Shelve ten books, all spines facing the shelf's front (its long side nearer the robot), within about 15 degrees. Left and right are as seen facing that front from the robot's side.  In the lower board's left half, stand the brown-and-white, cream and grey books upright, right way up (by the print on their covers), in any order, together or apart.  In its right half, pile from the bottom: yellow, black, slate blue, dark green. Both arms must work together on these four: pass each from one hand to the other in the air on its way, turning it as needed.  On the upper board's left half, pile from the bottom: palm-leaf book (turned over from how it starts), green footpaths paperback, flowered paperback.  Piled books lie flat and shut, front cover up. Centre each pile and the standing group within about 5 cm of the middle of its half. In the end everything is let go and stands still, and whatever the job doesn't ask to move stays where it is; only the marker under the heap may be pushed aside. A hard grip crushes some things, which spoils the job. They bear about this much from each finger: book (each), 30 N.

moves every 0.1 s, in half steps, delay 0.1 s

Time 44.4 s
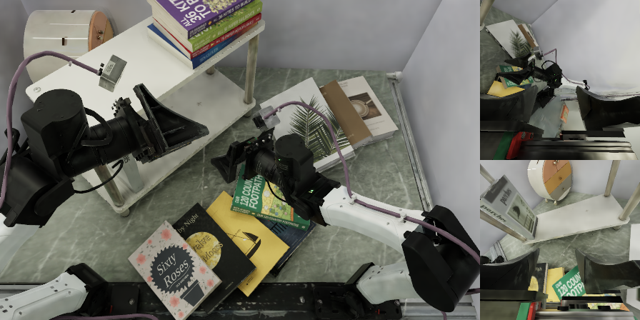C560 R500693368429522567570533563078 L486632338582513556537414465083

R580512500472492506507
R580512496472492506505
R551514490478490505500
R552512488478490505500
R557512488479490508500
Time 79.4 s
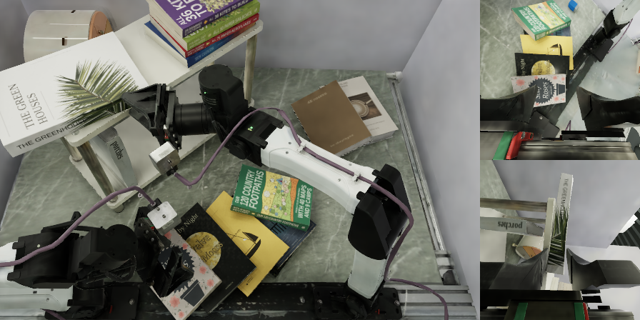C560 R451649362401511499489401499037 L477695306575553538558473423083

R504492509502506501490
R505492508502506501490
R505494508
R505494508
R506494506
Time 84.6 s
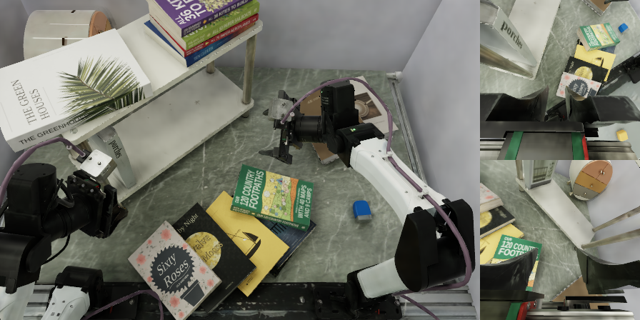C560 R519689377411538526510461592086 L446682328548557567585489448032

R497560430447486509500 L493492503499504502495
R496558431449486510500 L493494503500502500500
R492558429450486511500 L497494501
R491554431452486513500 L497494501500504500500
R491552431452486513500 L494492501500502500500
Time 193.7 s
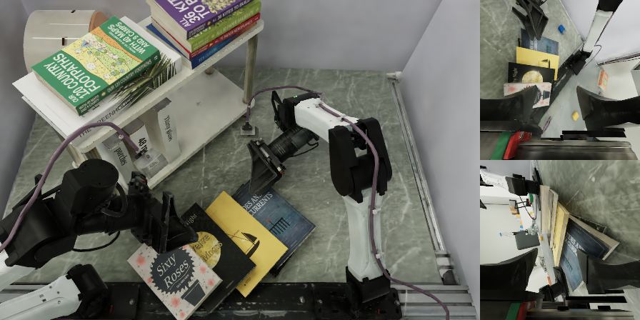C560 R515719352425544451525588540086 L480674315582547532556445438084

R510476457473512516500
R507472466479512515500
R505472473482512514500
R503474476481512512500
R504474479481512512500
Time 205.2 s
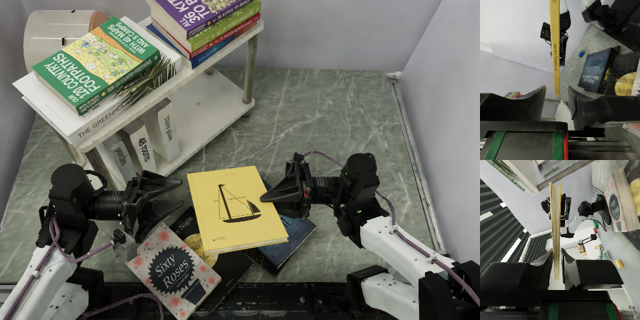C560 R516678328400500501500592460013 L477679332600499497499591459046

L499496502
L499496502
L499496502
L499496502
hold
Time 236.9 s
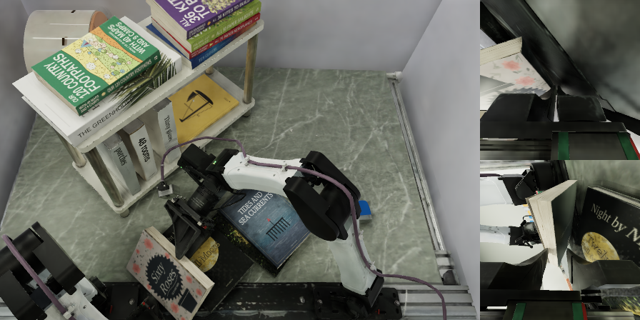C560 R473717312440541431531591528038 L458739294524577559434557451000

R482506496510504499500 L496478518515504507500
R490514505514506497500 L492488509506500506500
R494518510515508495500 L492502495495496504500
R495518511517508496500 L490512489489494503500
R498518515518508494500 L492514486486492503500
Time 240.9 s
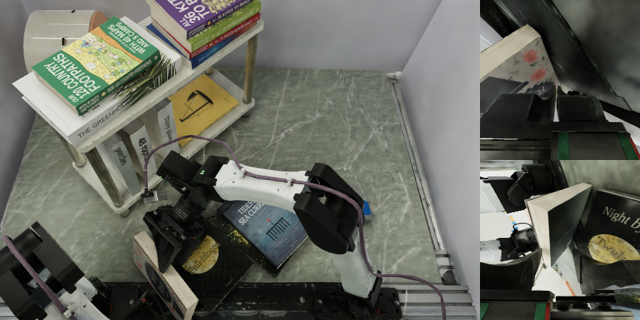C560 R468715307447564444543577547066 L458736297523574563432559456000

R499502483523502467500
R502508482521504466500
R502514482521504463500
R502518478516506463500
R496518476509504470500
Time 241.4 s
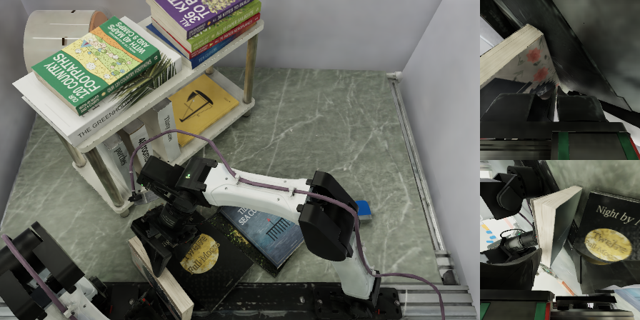C560 R466713306458581460552558563066 L458736297524574563432559457000

R494520475502504478500
R499520478496504483500
R507524481493504484490
R511528486492504483490
R515532491494504482481
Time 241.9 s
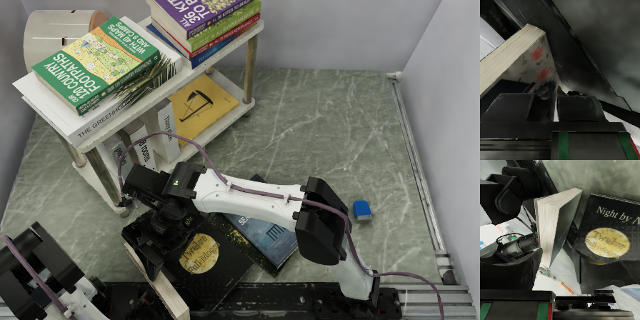C560 R464712304462586467554550568058 L458736297523574563432559456000

R521538497497504479481
R521542497497506479481
R523548500498506477481
R523550500498506477481
R522552502498504477481
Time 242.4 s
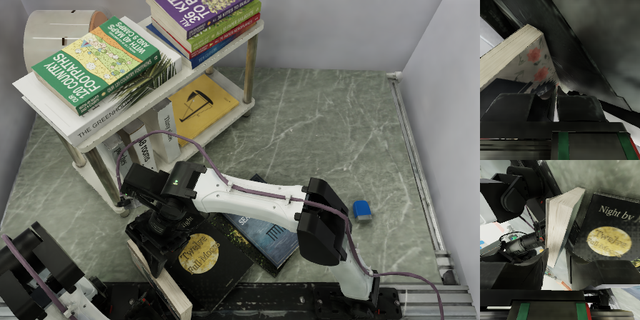C560 R464710304462586467554550568027 L458736297523574563432559456000

R522556502498504477482
R522560502498504477485
R521560501498504477487
R521562501498504477490
R520562498495504478493
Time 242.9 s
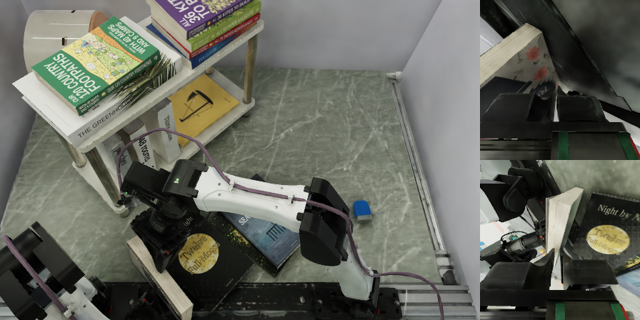C560 R464709304462587468555549568006 L458736297523574563432559456000

R519564496495502478500
R519564493492502479500
R507520478485500493500
R489470476486500510500
R480448478487500518500
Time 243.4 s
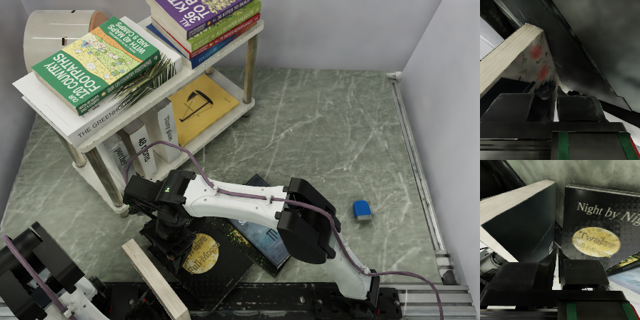C560 R470724307478594473564535568000 L458736297523574563432559456000

R480448478488500516500
R481450481489500517500
R483456485492500514500
R485468490494500510500
R489484495496500507500
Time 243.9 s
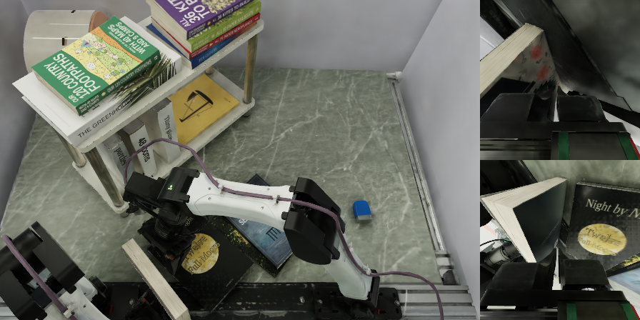C560 R468719305472591469561542567000 L458736297523574563432559456000

R495502497
R501510498
R503510499
R502510501
R502510501
R502510501
R502510501
R502510501
R503510502
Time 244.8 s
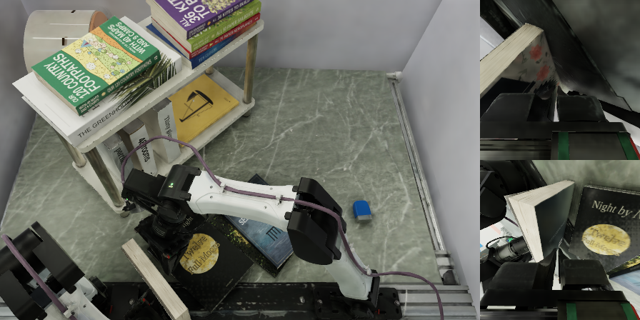C560 R467717305470589467560545566000 L458736297523574563432559457000

R504510500
R504508500
R503508502
R502504501
R502504501
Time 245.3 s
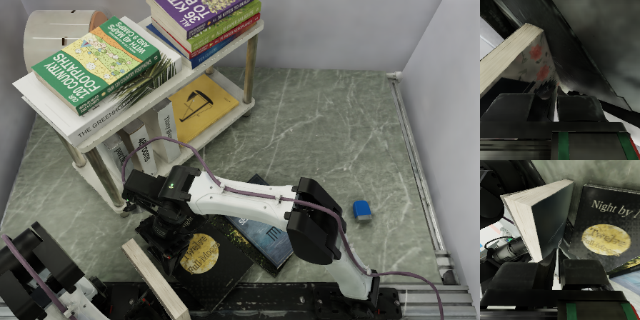C560 R467717304470590467560545566000 L458736297523574563432559457000

R508494505509504494514 L483486501505498503500
R514484511515506491507 L466474502507494507500
R516472512520508491509 L459454493507496507500
R516458512521508492500 L459440486504494505500
R511446509520506498508 L480438464493498500509
R505438508519506500505 L498442447482498498509
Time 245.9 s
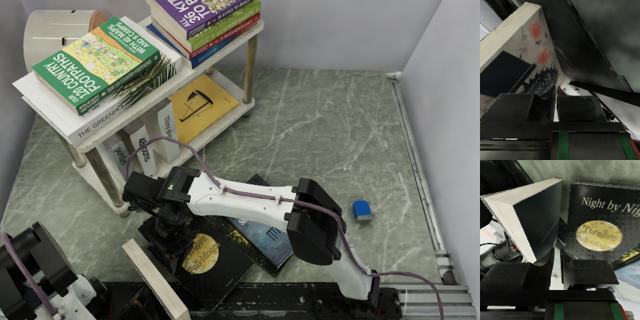C560 R470718306476594475565535568011 L455729295525571566430560461000

R505436508518506502500 L510448435478502498508
R505440508517506503505 L519454432473502497511
R507444504515506502505 L523458432473504497510
R510446504515506502500 L528460433472504496508
R505450503514506504500 L519470446477504500500
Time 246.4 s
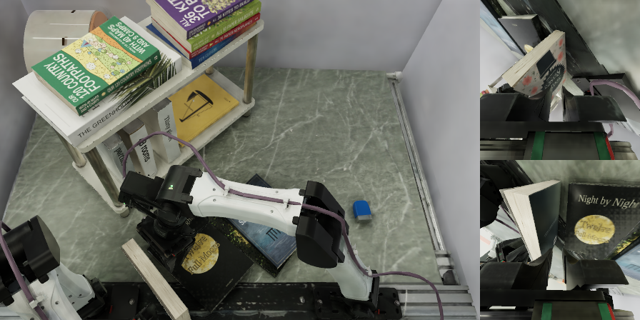C560 R470713307476595482566530569018 L461720283531576556433560456017

R502450504514506504505 L523468448478510498509
R502450504514506504505 L528462447479512496509
R501448503517506503500 L540452440475516491507
R502448501517506503505 L549442444473516486511
R500448500517506503505 L553436457476518482510
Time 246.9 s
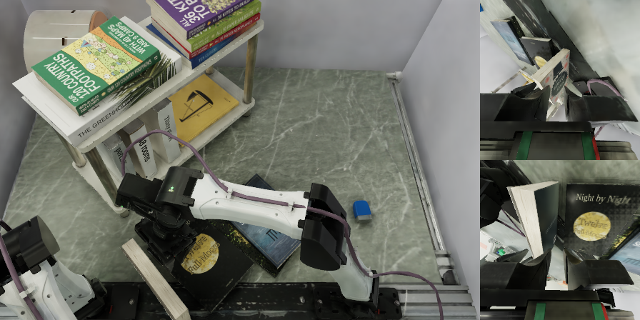C560 R470710307477596488568525569024 L468712273539580545434559453027

R502448501516506505500 L558430468478518479507
R501452503514506504500 L550440477482514479500
R501456503514506504505 L553434486484512476510
R499454502516506505505 L557428488485512472510
R498456499516506505500 L566416489481512467507
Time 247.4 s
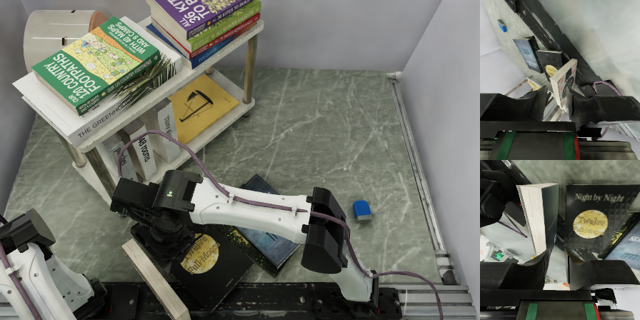C560 R470708306477597494569520570030 L476701269549580535435560454042

R500460500514506504500 L557428488481510469500
R500460500516506505505 L556422490482510468510
R500460500516506505505 L555420492485510467510
R498460499517506506500 L561406493483510463508
R498458499515506507500 L554418493483508466500
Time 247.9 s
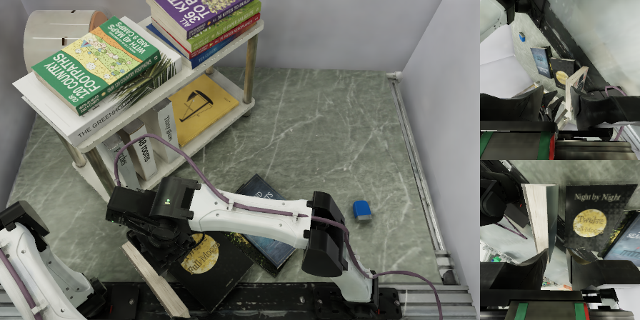C560 R469707304478598500570516570037 L483690269561574527440566454055

R497458501515506507505 L551412494482508465505
R497458501516508505505 L549408493483508463500
R496458500517508506500 L556396493482508461500
R497462501516506505500 L547410492483506463500
R498470499514506504505 L546404494483506463500
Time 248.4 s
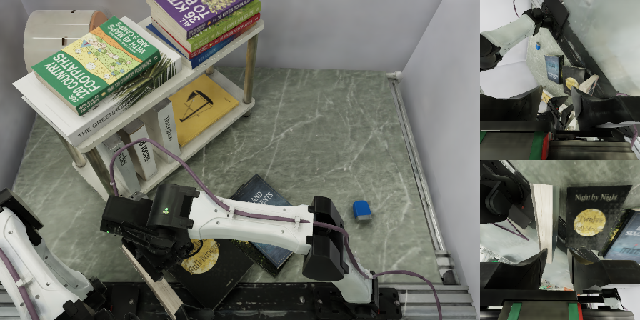C560 R468704302477597506570512570042 L490677270573566520448572453060

R499472502517508503505 L544400494484506462500
R496470500517508503500 L548386495482506458500
R496472502516508505500 L541398495482506461500
R494474499516506505505 L538394496482506461500
R496482500515508502505 L538390496483506459500
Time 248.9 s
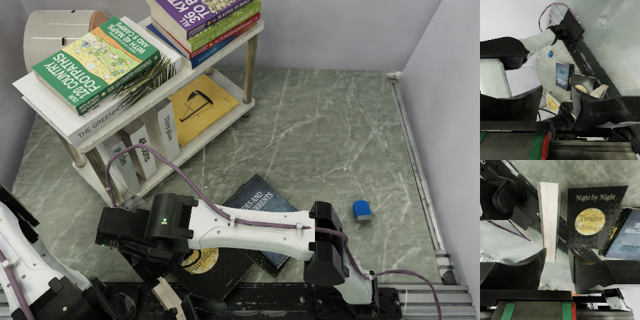C560 R468703300477596512571509570047 L496664270582555515457577452060

R494482499517508503500 L541376495481506455500
R494482501515506502500 L535392496482504461500
R492486502515506502505 L532386498480506460500
R492490502517508503505 L530382497482506458500
R490494501518508502500 L530374497481506455500
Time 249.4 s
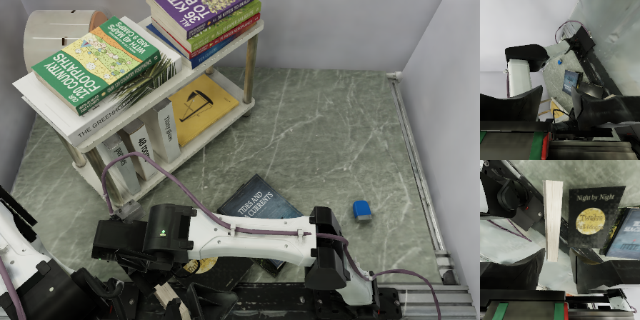C560 R467702298476595517572506569054 L500651270589543511467581451060

R490496501516508501500 L526384495480508460500
R490502501513506501505 L523392498481506462500
R490504505512506500505 L520404498482506465500
R491508506513506499500 L518412494482506468500
R490510505513506499500 L516420493483508471500
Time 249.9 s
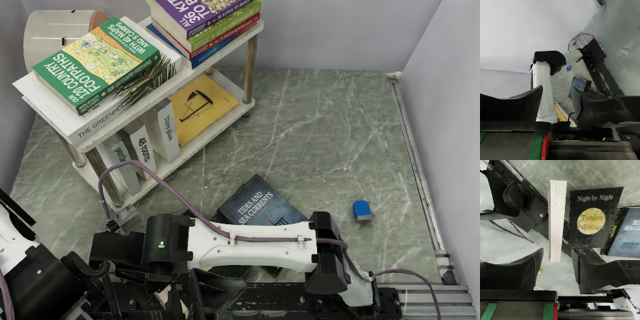C560 R466701296475594523573503569060 L504637271595530510479583449060

R491512504510504499500 L514424492484508473500
R491508504510504499500 L514430492484508473500
R491506506509504501500 L514434490483508475500
R490506508509504501500 L515440488484508476500
R490508505509504501500 L514440490483508478500
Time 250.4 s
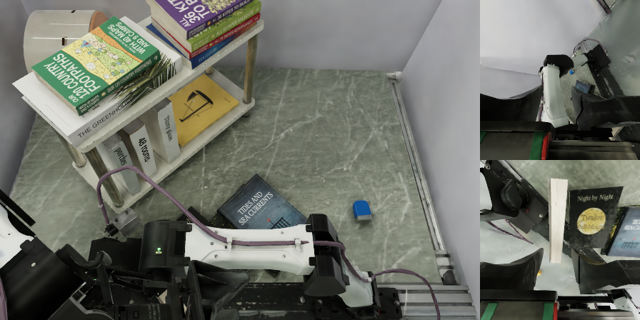C560 R466702295476594524573501569060 L504632272596525509484584448060

R492510505510504499500 L514442490485508479500
R492512505508504498500 L513446491484508481500
R494512506508502498500 L513454487486508482500
R495510508508504498500 L511458486486508482500
R494508510507504500500 L511460486487508483500
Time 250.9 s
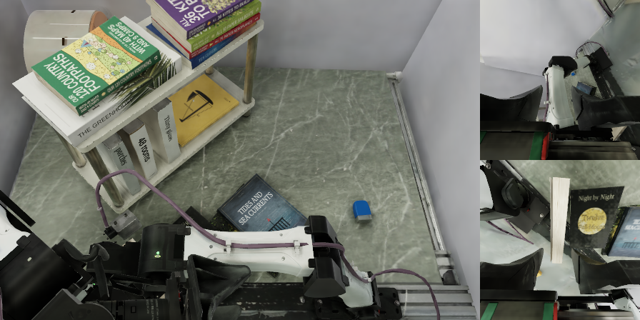C560 R465703294476594525573501569060 L505629273597522509486583446060

R494508510507504500500 L511462486486508484500
R494508510507504500500 L511462486486508484500
R495508508506502499500 L510464487488506485500
R497506505 L508470491490506486500
R498502503 L507478493492504490500
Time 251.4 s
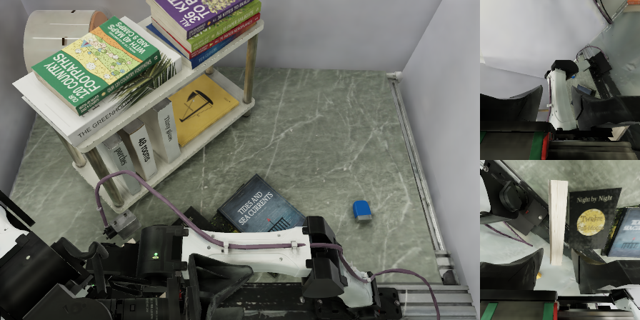C560 R465704295477593528574498568060 L506626272598518506489582444060

R497496501 L505488496494502494500
R497494501 L501494498
R498494499
R498494499
R498494499
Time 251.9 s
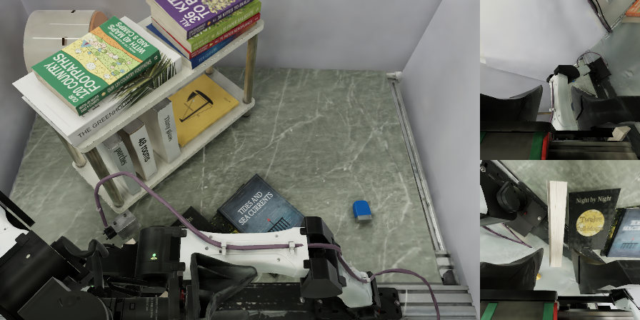C560 R465704296477593528574498568060 L507624271599515505491581442060

R498494499
R498494499
hold
hold
hold
hold
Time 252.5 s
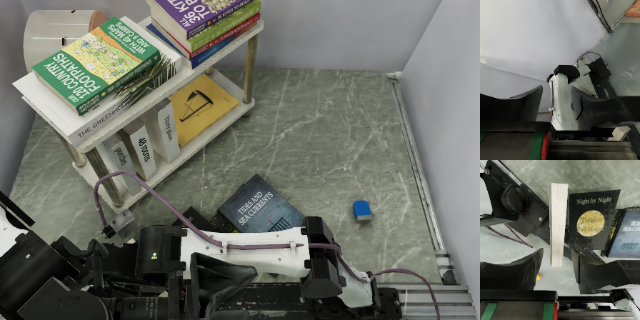C560 R464704296476593528574499568060 L506624271599515505490581442060

hold
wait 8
R492518502501502503500
R481534504499504506500
R481534504499504506500
R484542507500504504500
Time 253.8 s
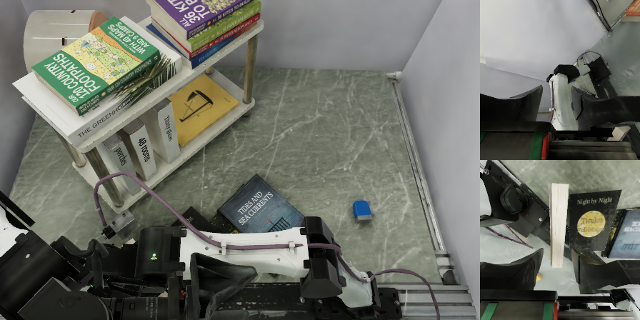C560 R464705296476593528574499568060 L506624271599515505490581442060

R485540505499504506500
R488544504500504504500
R491540506499506502500
R491528506498506503500
R493528507
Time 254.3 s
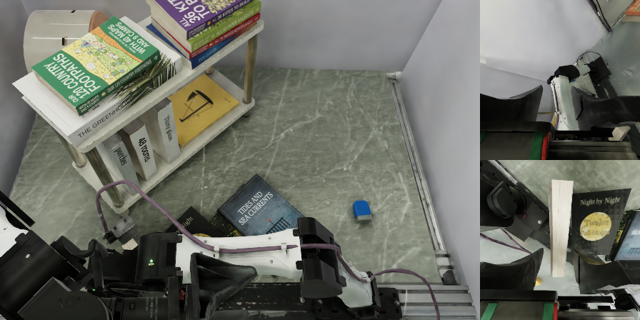C560 R462711296475593528574499567060 L506624271599515505490581442060

R499534509
R502534508499504497500
R501530510
R498522511
R499522509498506499490
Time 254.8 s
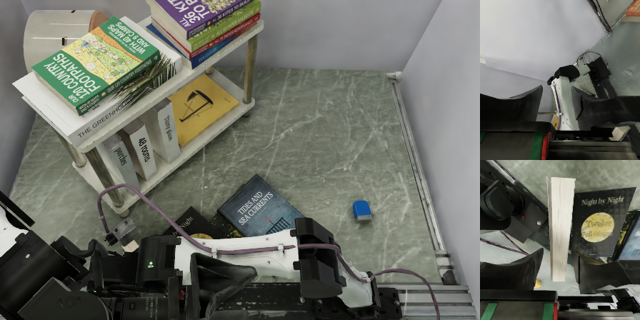C560 R462714296476593528574499567060 L506624271599515505490581442060

R501522510498506499490
R501520510498506499481
R501520510498504499481
R503520511499504497481
R502518508499504497481
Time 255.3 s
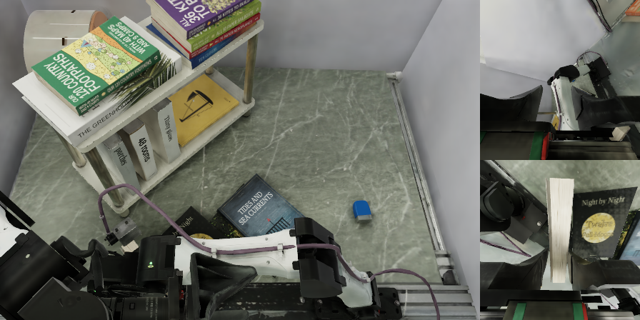C560 R462715296476593528575499566035 L506624271599515505490581442060

R498512503500502500481
R498506499499500502482
R498506499499500502483
R497506498499500502490
R497506498500500500490
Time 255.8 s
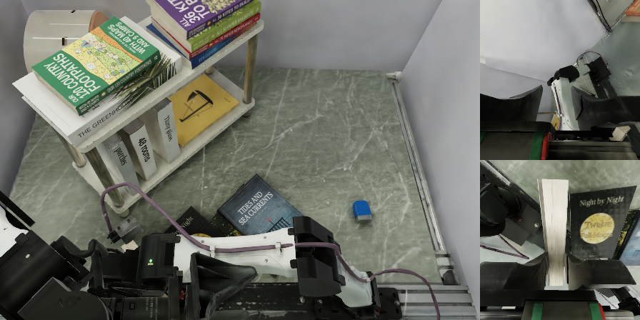C560 R463716297477593529576498565025 L506624271599515505490581442060

R497506498500500500490
R497506498
R497506498
R497506498
R497504498
R498504499
R498504499
R498504499
R498504499
R498504499
R498504499
R498504499
R497504498
R498504499
R498504499
R498504499
R498504499
R507484493
R517462487498502496490
R546456491496504495490
R574448494492506495490
R576448495494504494490
R593432494493502496490
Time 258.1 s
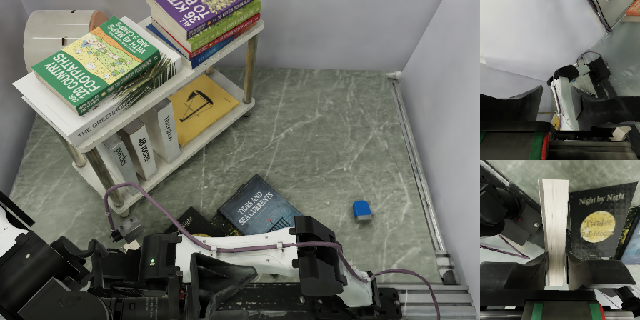C560 R465716297478593528578500563025 L506624271599515505490581442060

R598418498493502496490
R608404501494502499490
R594400504
R593388509499504506490
R597384511500504507490
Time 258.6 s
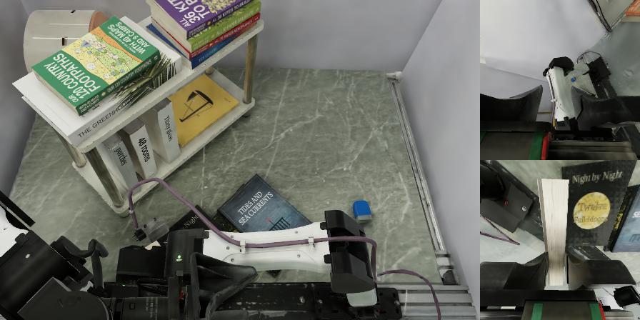C560 R477711295480595523578501562025 L506624271599515505490581442060

R605384509500504507490
R587396507500502507490
R581394503497500512490
R582396501496500514490
R591394498495500516490
